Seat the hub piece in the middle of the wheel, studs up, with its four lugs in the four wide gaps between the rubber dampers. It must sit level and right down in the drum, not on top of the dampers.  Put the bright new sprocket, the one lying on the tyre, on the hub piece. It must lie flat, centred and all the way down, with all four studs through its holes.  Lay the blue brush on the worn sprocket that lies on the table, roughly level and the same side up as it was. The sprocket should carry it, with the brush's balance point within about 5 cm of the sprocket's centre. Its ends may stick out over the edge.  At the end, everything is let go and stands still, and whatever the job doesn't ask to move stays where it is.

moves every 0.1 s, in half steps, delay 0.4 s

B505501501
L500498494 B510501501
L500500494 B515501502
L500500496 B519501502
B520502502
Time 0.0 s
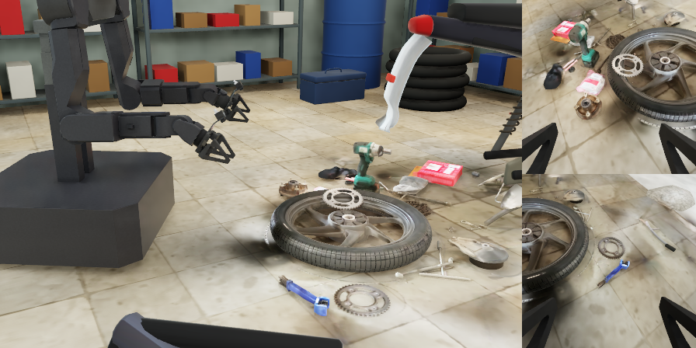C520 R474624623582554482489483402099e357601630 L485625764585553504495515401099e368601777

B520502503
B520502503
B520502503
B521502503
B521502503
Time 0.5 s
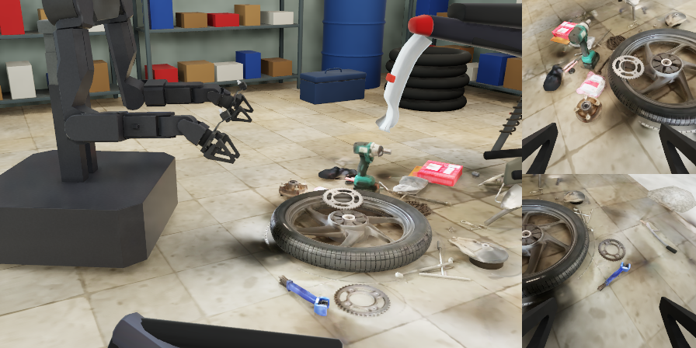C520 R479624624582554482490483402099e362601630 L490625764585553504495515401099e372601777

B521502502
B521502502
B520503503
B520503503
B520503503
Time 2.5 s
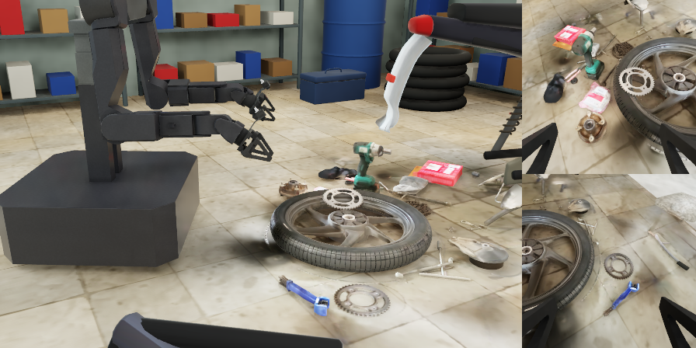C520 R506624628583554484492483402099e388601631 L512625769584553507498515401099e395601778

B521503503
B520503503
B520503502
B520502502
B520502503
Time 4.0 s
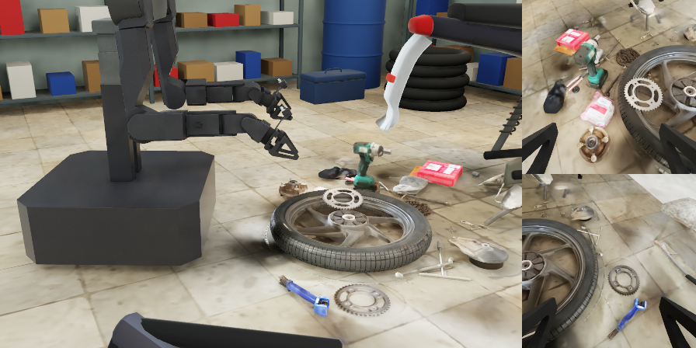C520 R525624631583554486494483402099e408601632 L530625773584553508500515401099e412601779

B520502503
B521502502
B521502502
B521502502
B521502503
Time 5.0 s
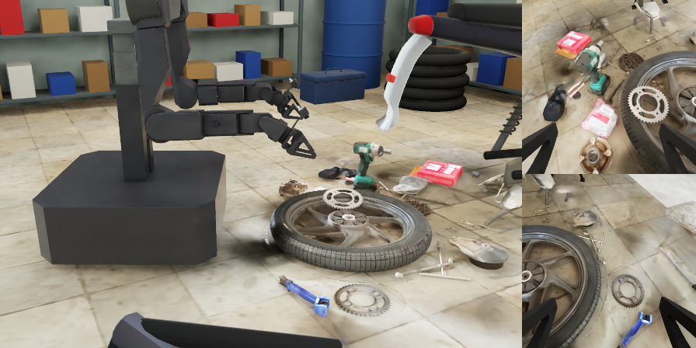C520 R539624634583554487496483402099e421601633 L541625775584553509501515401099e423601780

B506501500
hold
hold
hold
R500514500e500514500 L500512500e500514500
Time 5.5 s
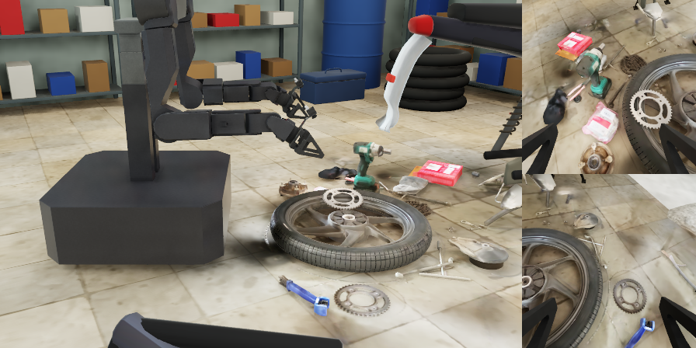C520 R544624635583554488496483402099e426601633 L545625776584553510502515401099e427602781

R500528500e500528500 L500528500e500528500
R500542500e500542500 L500542500e500542500
R500554500e500554500 L500554500e500554500
R500562500e500562500 L500562500e500562500
R500570500e500570500 L500570500e500570500
R500578500e500578500 L500576500e500578500
R498586500e500586500 L498584498e500586500
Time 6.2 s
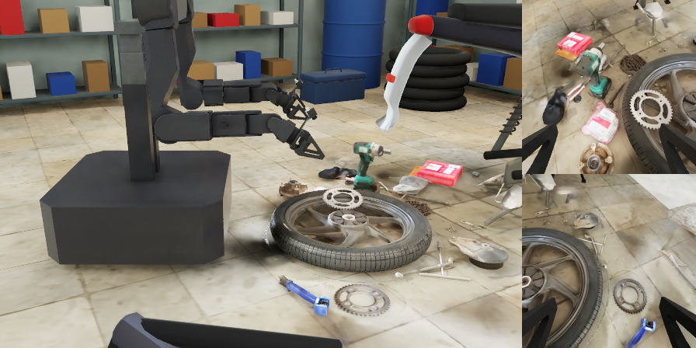C520 R544625635583554488496483402099e426602633 L545627776584553510502515401099e427603781

R498588500e500594500 L498586498e500594500
R496588502e500602500 L498586496e500602502
R496588502e500608496 L496586496e500608504
R498586502e500616494 L496586498e500616504
R498588502e500624494 L498586498e500624506
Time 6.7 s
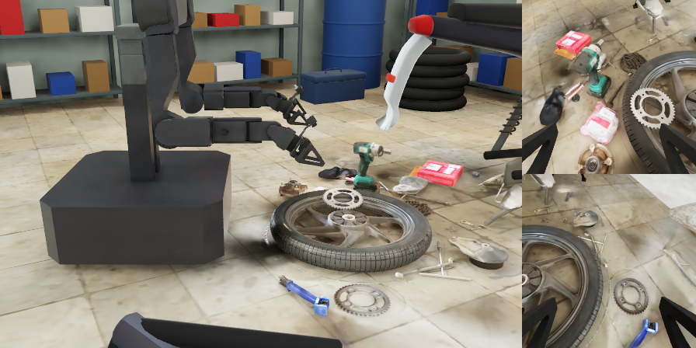C520 R544632635584553488496483402099e426606634 L545633776585552509502515401099e427607781

R496588502e500632492 L498586498e500632508
R496574502e500624490 L498572498e500626510
R498558500e500618486 L498556498e500618512
R500562502e500626486 L500558496e500626512
R500554502e500620486 L500554496e500620512
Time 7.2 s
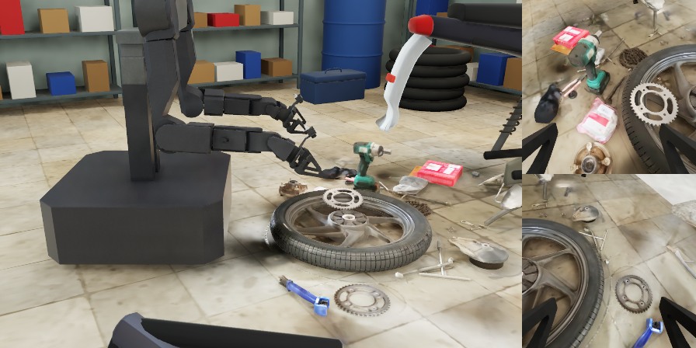C520 R544641635584553488496483402099e426610635 L545642776585553509501515401099e427611780

R500562502e500628486 L500562496e500628512
R500556502e500622486 L502554496e500622512
R500564502e500630486 L500562498e500630512
R500558502e500624486 L502556496e500624512
R498554502e500618486 L500550496e500618512
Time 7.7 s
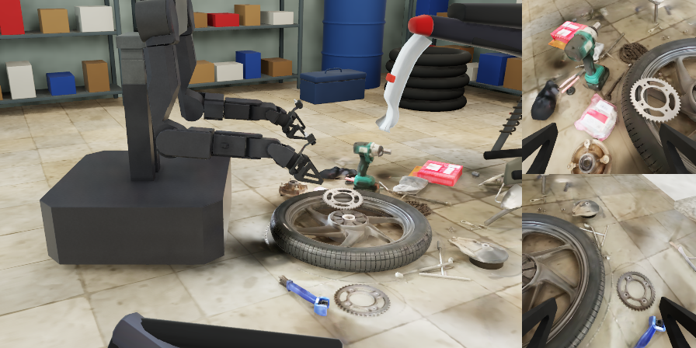C520 R543646635583554488496483402099e426614635 L545647776584553509501515401099e427615779

R500560502e500626486 L500558496e500626512
R502554502e500620486 L502554496e500620512
R500562502e500628486 L500562496e500628512
R500556502e500622486 L502554496e500622512
R500564502e500630486 L500562496e500630512
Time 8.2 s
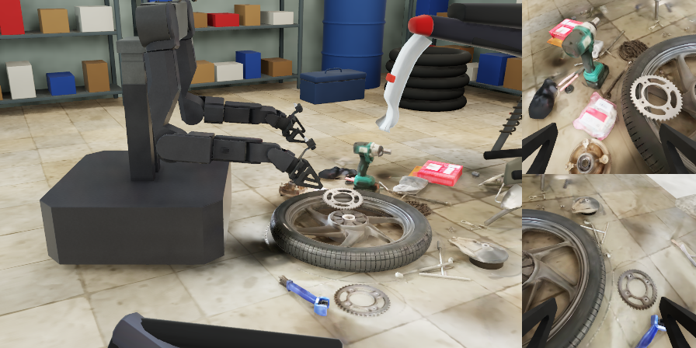C520 R543649635583554488496483402099e426618635 L545651776584554510501515401099e427619779

R500558502e500624486 L500556496e500624512
R498554502e500618486 L500550496e500618512
R500560502e500626486 L500558496e500626512
R502554502e500620486 L500554496e500620512
R500562502e500628486 L500562496e500628512
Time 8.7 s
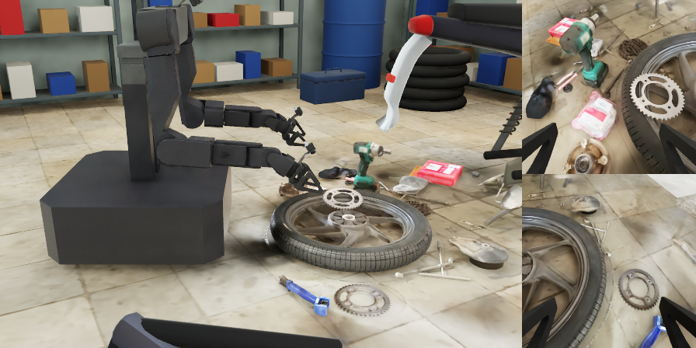C520 R543653635584554488496483402099e426622635 L545654776584553509501515401099e427622779

R500556502e500622486 L502554496e500622512
R500564502e500630486 L500562496e500630512
R500558502e500624486 L502556496e500624512
R500552502e500618486 L500550496e500618512
R500548502e500614486 L500546496e500614512
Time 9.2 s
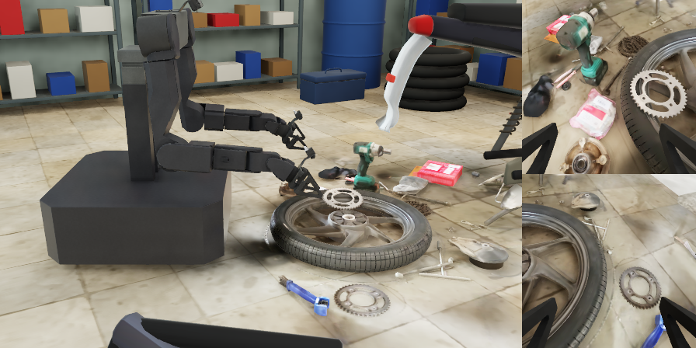C520 R543657635583554488496483402099e426625635 L545658776584553509501515401099e427626779

R500544502e500610486 L502544496e500610512
R502538502e500606486 L502538496e500606512
R504534502e500602486 L502538496e500602512
R504536502e500598486 L502538498e500598512
R502536502e500594486 L502538500e500594512
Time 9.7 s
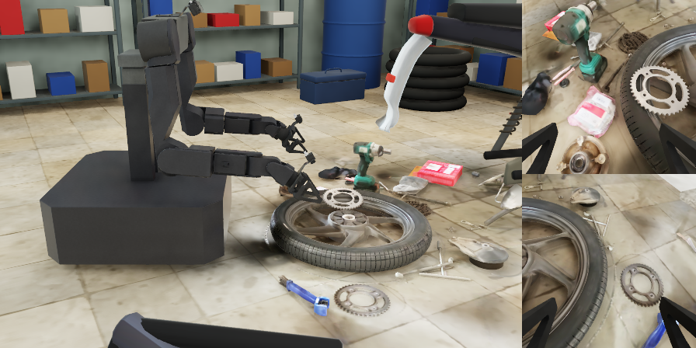C520 R543661635582555487496483402099e426629635 L545662776584554510501515401099e427630779

R502536502e500590488 L502538498e500590512
R504534502e500586488 L502538498e500588510
R504536502e502582490 L502538496e500584510
R502536502e500578490 L502538498e500580510
R502536502e500574490 L502538498e500576510
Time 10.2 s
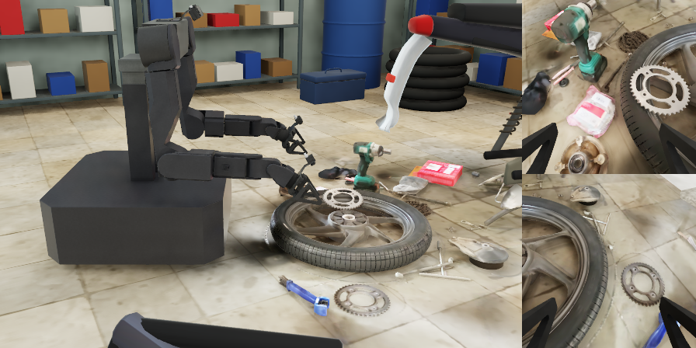C520 R543662635583555487496483402099e426633635 L545663776584554510502515401099e427634779

R504534500e502570490 L502538500e500572510
R504536500e502566490 L502538500e500568510
R502536500e500562490 L502538502e500564510
R502536498e500558490 L502538502e500560510
R502534498e500554490 L502538504e500556508
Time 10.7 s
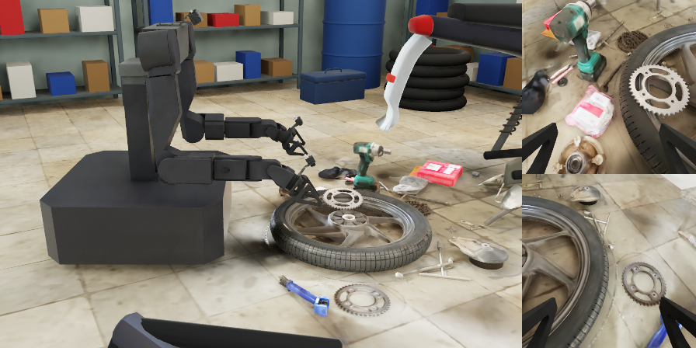C520 R543663635583555487496484401099e426637635 L545664776584554509502514401099e427637779

R502534498e500552490 L502536502e500552508
R502534500e500548492 L500538504e500548506
R502534500e500544494 L500536504e500544506
R502530500e502538494 L500534504e500538506
R502524500e502532494 L502526504e500532506
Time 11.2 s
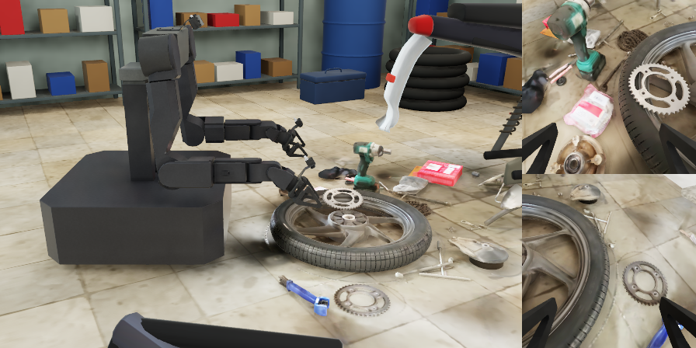C520 R543665635583555487496484401099e426640635 L545666775584554509502514401099e427641780

R502518498e500526494 L502520502e500526504
R502514498e500520494 L502516502e500520504
R502506498e502514494 L500510502e500514504
R500504498 L500506502
hold
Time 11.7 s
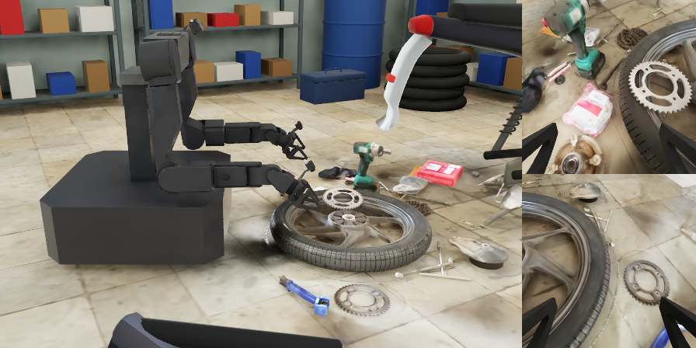C520 R543668635583555487496484401099e426643634 L545669776584554509502514401099e427644780

hold
hold
hold
hold
hold
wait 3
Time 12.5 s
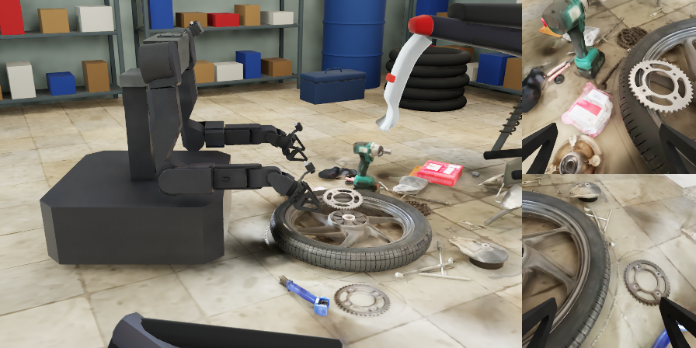C520 R543669635583554487496483401099e426645634 L545670776584553509502514401099e427646780

hold
R490520482506512508494
R478538464512522516494
R474546458516528518492
R472554456518532520495
R472558468520530522492
R472558470520528520494
R476550464518530518491
R474552464518530520494
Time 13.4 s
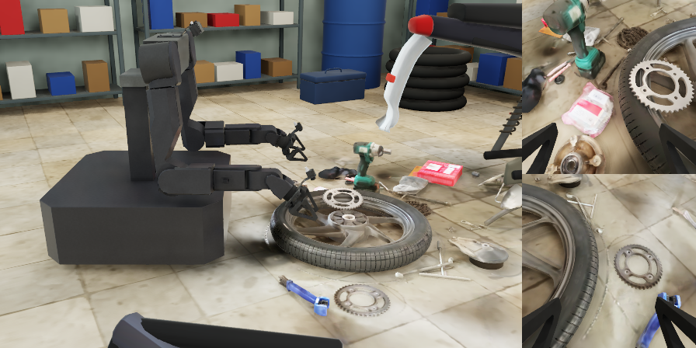C520 R539675626573564478481489402088e426645635 L545670776584553510502515401099e427645780

R476554470520530520492
R474554468518530520495
R474554470518530520492
R472556472520530520494
R476554476520526518492
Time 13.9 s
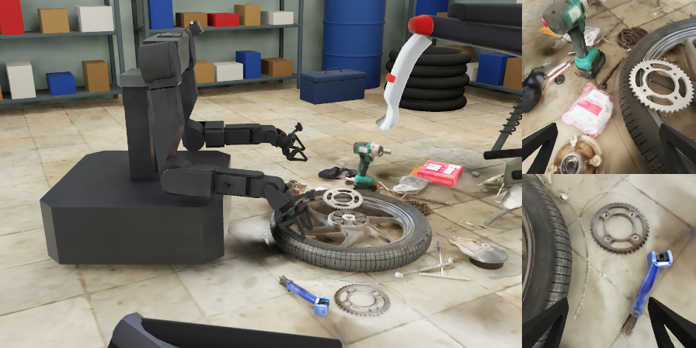C520 R531686615554579472458497409074e428645638 L545670776584553510502515401099e427645780

R480548482516522516495
R482540482512518514500
R488528492508512508500
R488524492508510506494
R488522490508512508494
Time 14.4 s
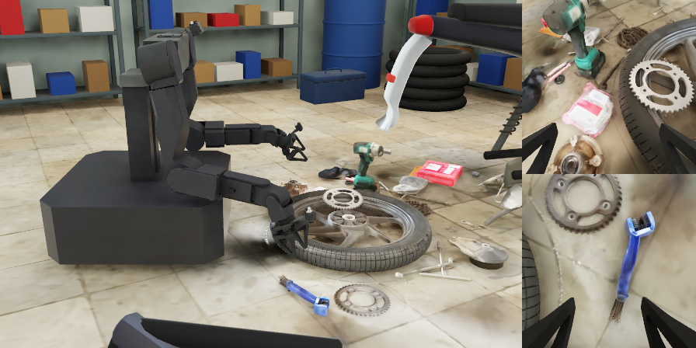C520 R525696606535590473439500421061e433645638 L545670776584553510502515401099e427645780

R490520486506512508500
R494516486504510506500
R490516484504510506500
R488518484506508506500
R490516484506508506500
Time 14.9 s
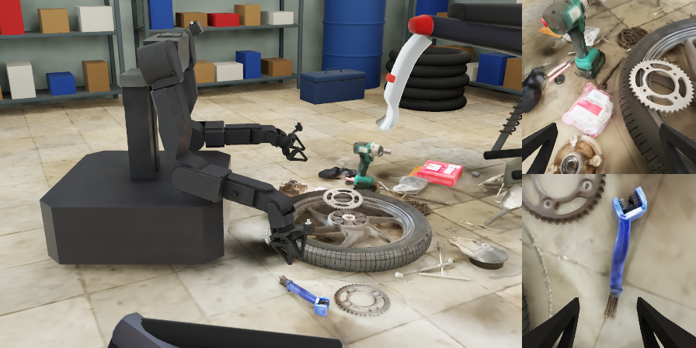C520 R523701605528593476432501426055e436644638 L545670776584553510502515401099e427645780

R492512486504508504500
R496508492502506502500
R498508498
R498508498
R498506498
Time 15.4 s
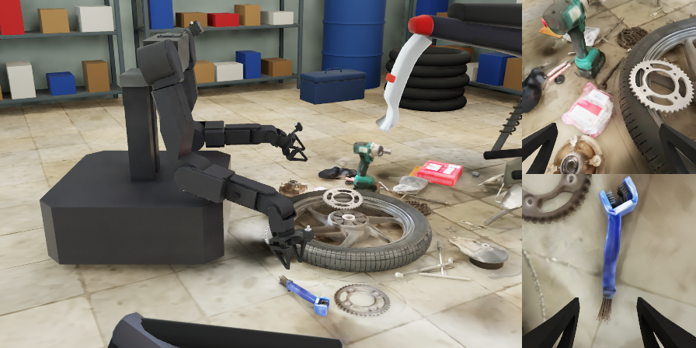C520 R521703602523595477429500430055e438643637 L545670776584553510502515401099e427645780

R498504498
R500504500
R500504500
R498504502
R498504502
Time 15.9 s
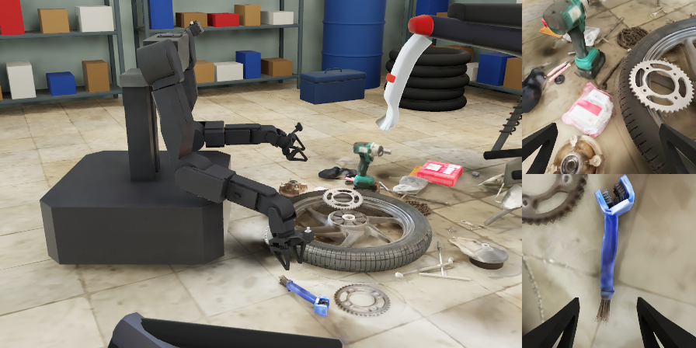C520 R521704601522595477428500431055e439643637 L545670776584553510502515401099e427645780

R500504502
R500504502
R500504502
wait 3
R506530498
R512556494500504500500
R502548500504504504500
R498544496504502506500
R502542488500504502500
R500544488
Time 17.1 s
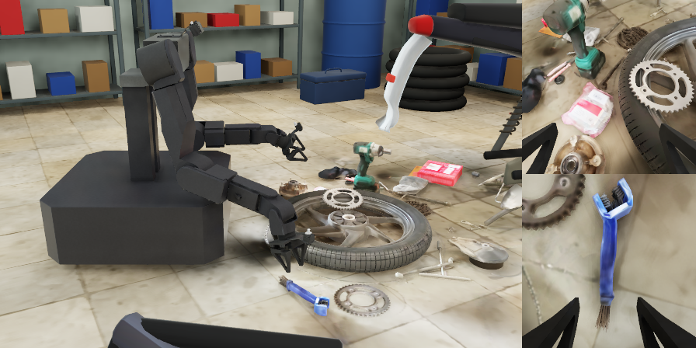C520 R523708601523594476427500432055e441643637 L545670776584553510502515401099e427645780

R498536492
R492532492
R492526492
R496514490
R500510490
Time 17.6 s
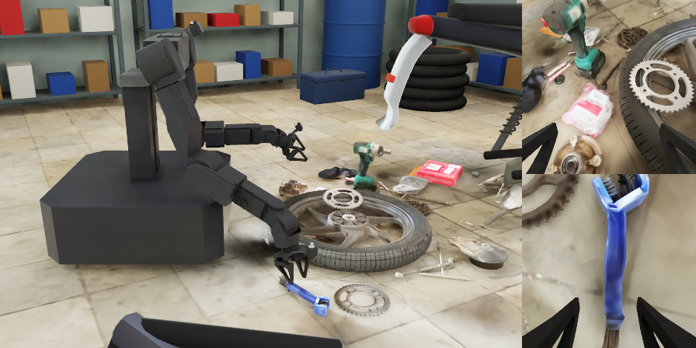C520 R524717601521595476425500433055e448640636 L545670776584553510502515401099e427645780

R500512488
R498516490
R496516490
R496514490
R498508490500500500460
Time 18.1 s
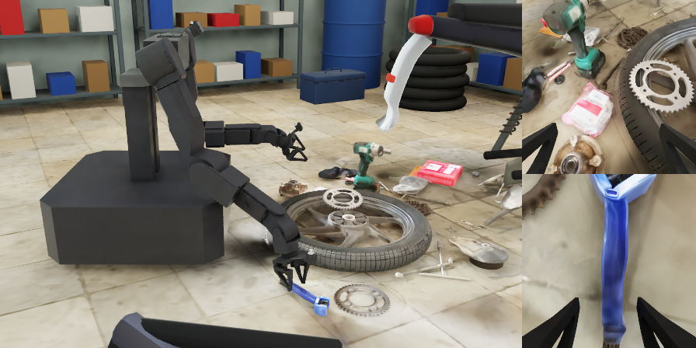C520 R524722601521595476425500433055e451639635 L545670776584553510502515401099e427645780

R498502490500500500460
R498500488500502500460
R498500488500502498479
R498500488500502498479
R498500488500502500479
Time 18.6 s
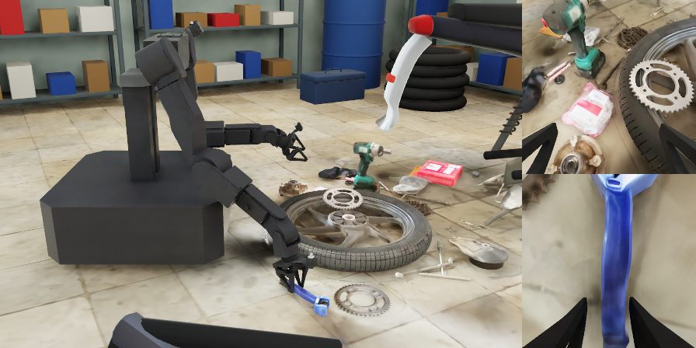C520 R524724601520595477426500433021e453638634 L545670776584553510502515401099e427645780

R498500490
R500500494
R502502498
hold
hold
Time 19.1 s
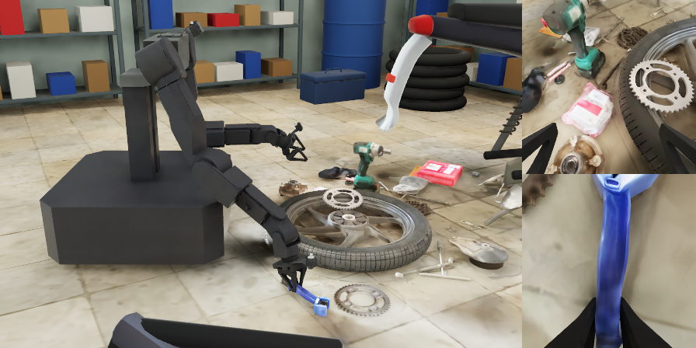C520 R523724600520595477425500434021e452637633 L545670776584553510502515401099e427645780

hold
hold
R502462500
R500424500
R516400504490496492490
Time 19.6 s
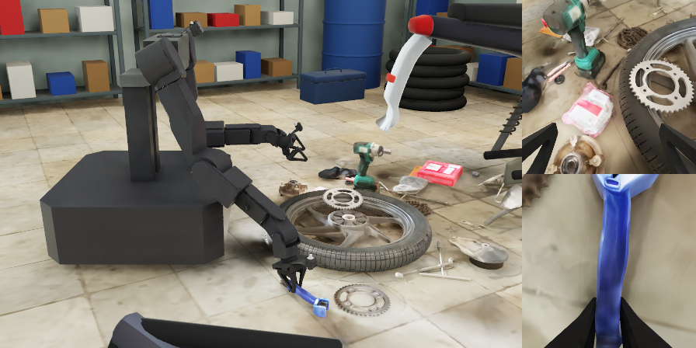C520 R523724600520595477425500434021e451638633 L545670776584553510502515401099e427645780

R528404534494492492490
R538430560498476490490
R539452562496466490490
R527476566496464496490
R525492578498462500490
R527494580498466500490
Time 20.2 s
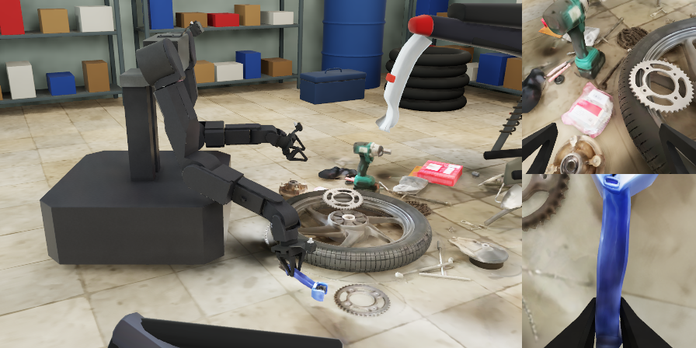C520 R525705601521596479427501431021e444641635 L545670776584553509502515401099e427645780

R527490572498470498490
R523492562498476498490
R512496542498486498490
R510498542500486498490
R512496544500484498490
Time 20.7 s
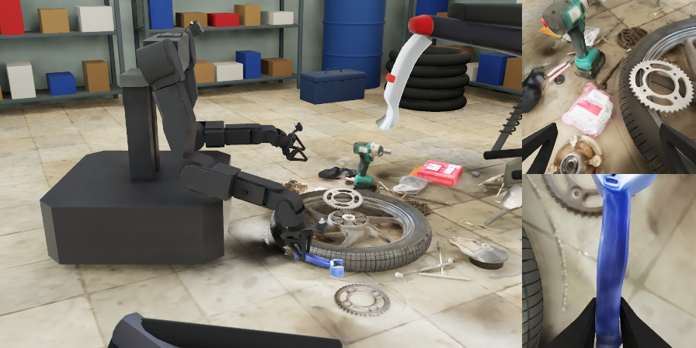C520 R531701613526595485449500414021e443642636 L545670776584553509502515401099e427645780

R512496544500486498490
R510496540500488498490
R510496540500488498490
R512496540500488498490
R512498540500488498490
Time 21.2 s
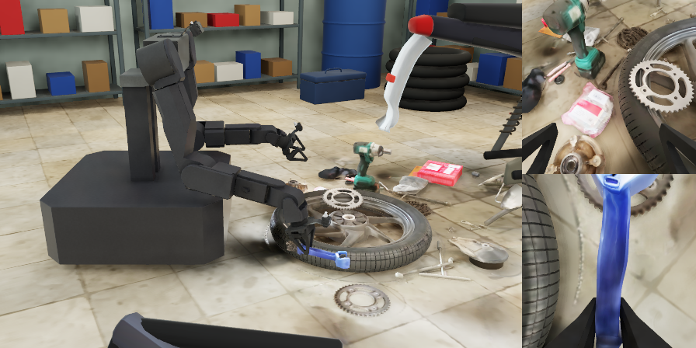C520 R533700618528595487458500409021e444642636 L545670776584553509502515401099e427645780

R510498540500490498490
R508498534500492498490
R506498530500494498490
R506498526
R506498526
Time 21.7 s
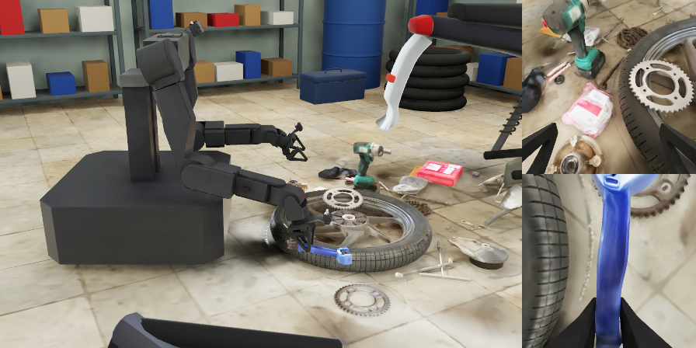C520 R534700621528595489464500407021e444642636 L545670776584553509502515401099e427645780

R506498526
R506498526
R504500520
R500500508
hold
hold
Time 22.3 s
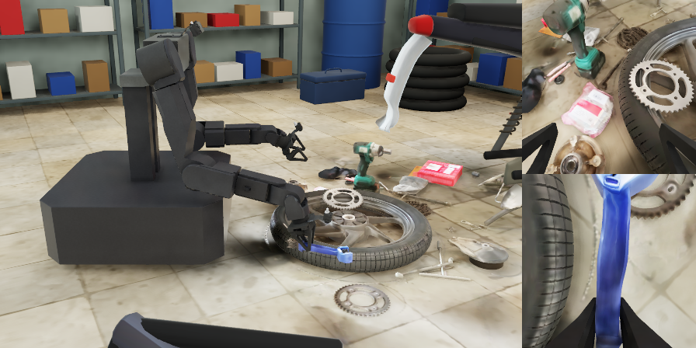C520 R535700624529595489465500406021e444642637 L545670776584553509502515401099e427645780

hold
hold
B505498501
B508494500
B512491500
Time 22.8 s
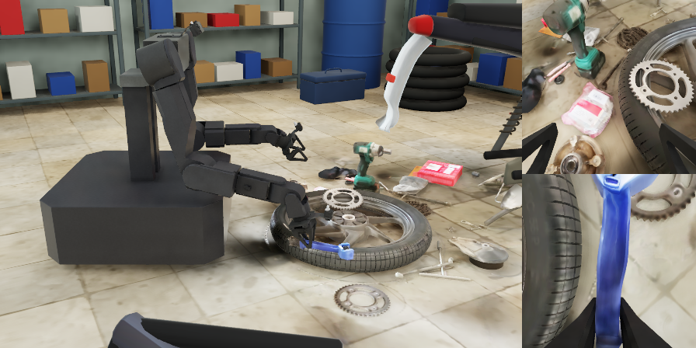C520 R536699625530595489466500406021e445642637 L545670776584553509502515401099e428645780

B514488500
B515487500
R500504500 B515486500
B515486500
B515486500
R500504500 B515486500
B515487500
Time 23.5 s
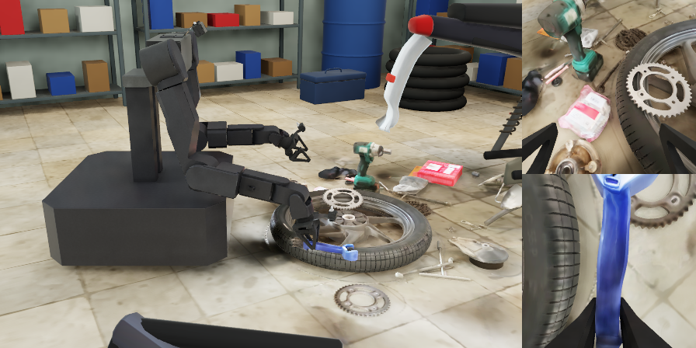C520 R540699622530595489466500406021e448642635 L549670773584553510502515401099e431645777

R500504500 B515487500
R498504500 B515487500
R498504500 B515486500
B515486500
B515486500
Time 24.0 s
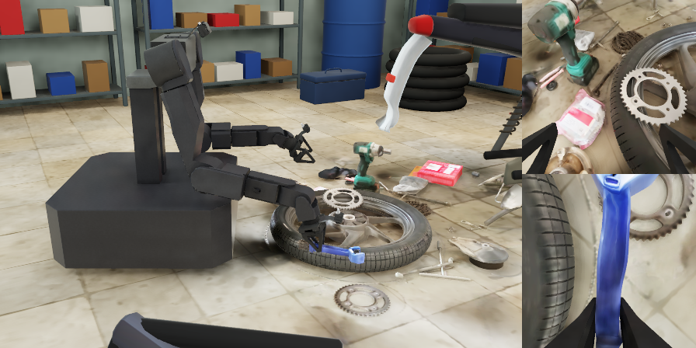C520 R544699618530595489466500406021e452642631 L553670769584553510502515401099e435645773

R500504500 B515486500
B515486501
R498504500 B515486500
B515486500
B515487500
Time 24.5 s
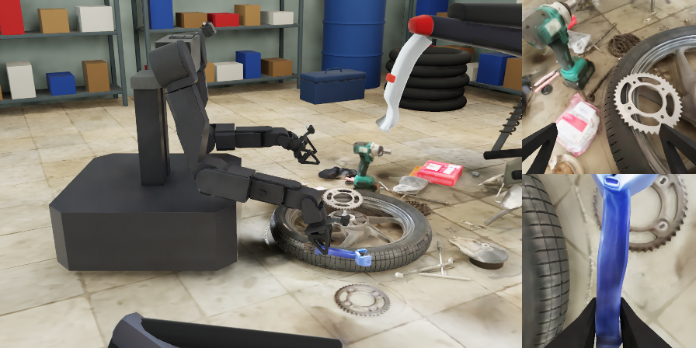C520 R548699614530595489466500406021e457642626 L557670765584553510502515401099e439645769

B515487500
B515487500
B515486500
B515486500
B515486500
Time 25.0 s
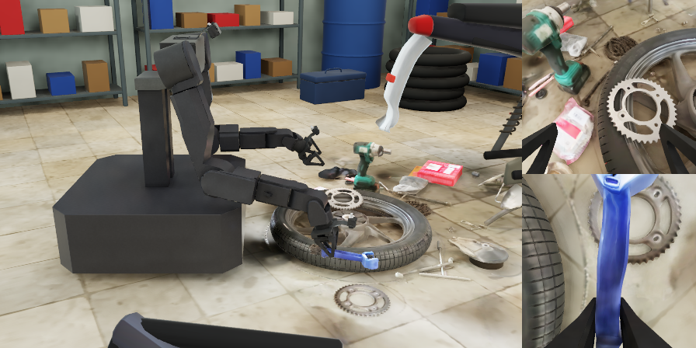C520 R553699610530595489466500406021e461642622 L562670760584553510502515401099e444645765

B515486500
B515486501
B515486500
B515486500
B515486500
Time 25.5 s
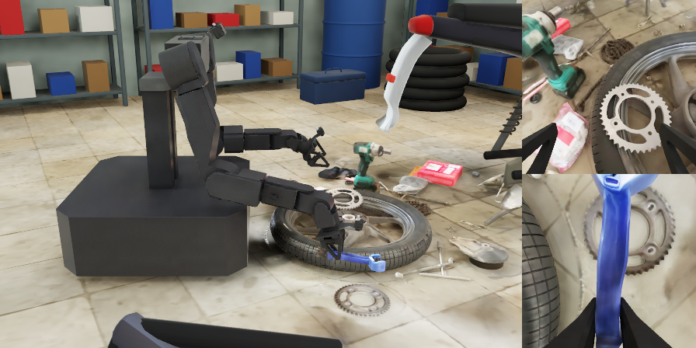C520 R557699606530595489466500406021e465642618 L566670756584553510502515401099e448645761

B515487500
B515487500
B515487500
B515486500
B515486500
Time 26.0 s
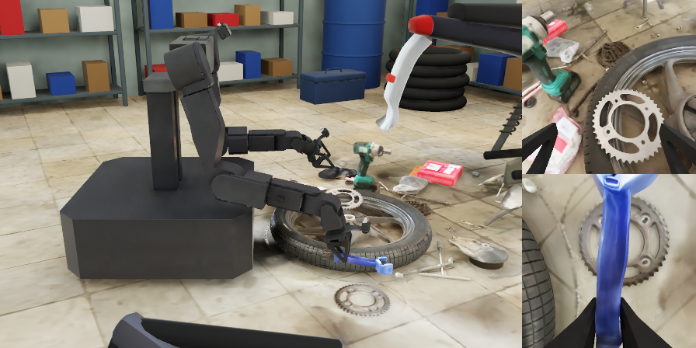C520 R561699601530595489466500406021e470642614 L570670752584553510502515401099e452645757

B511489500
B508493500
B504496500
hold
hold
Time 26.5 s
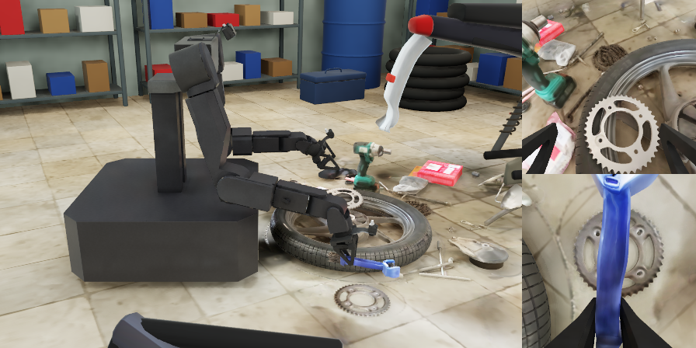C520 R565699597530595489466500406021e473642611 L575670748584553510502515401099e456645753

hold
R502528498500504500490
R502554496500510500490
R492576500502512506490
R498566504504510504490
R504542500504508502490
R502534498504506502490
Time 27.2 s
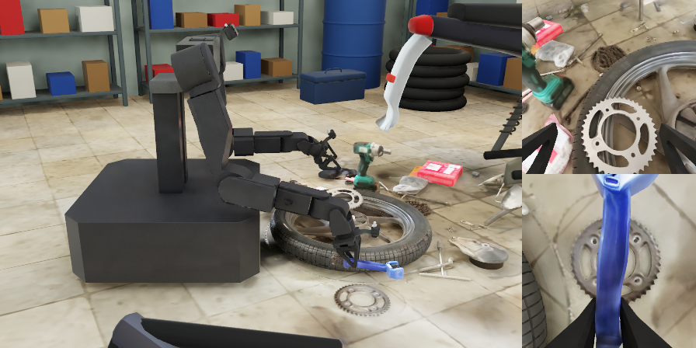C520 R566703596531594487464499407021e475642610 L575670747584553510502515401099e457645752

R504532500502506500490
R502526500504504502490
R502522502
R508518500
R508516496
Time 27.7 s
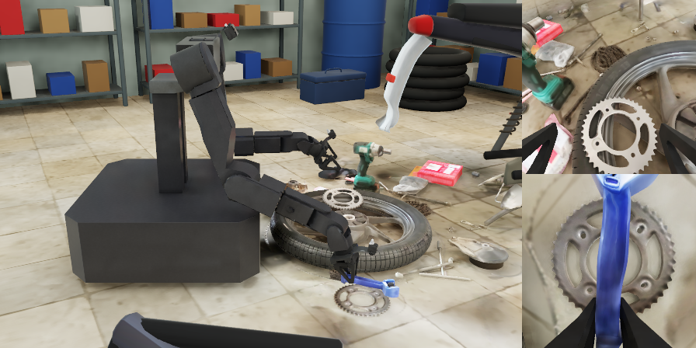C520 R566715596530594485460499409021e480640611 L575670747584553510502515401099e457645752

R506508496
R504508494
R506510492
R506514492
R506510492
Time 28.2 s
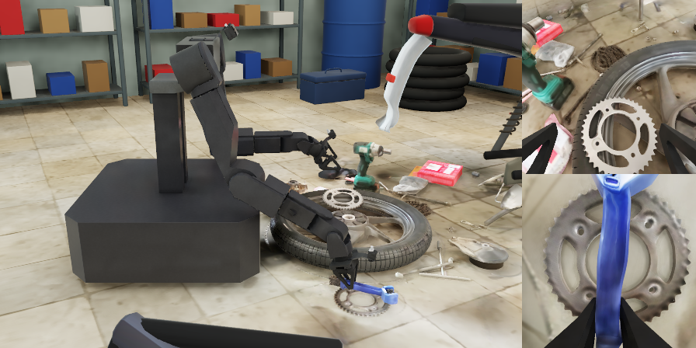C520 R565719597528595487460499409021e483639611 L575670747584553510502515401099e457645752

R506504492
R506500492
R506498490
R508496490
R508496490
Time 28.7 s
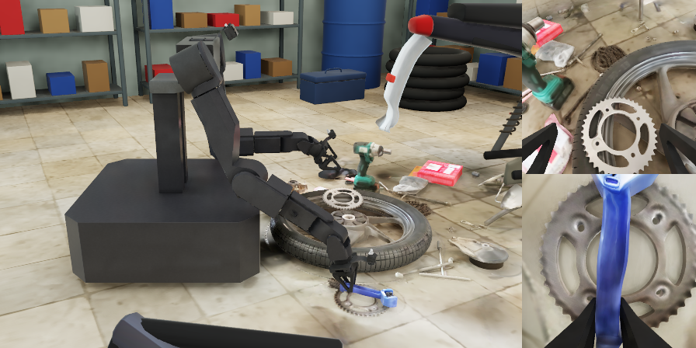C520 R565722598528595487460499408021e485638611 L575670747584553510502515401099e457645752

R508496492
R504498492
R500502492
R498502492
R498502492
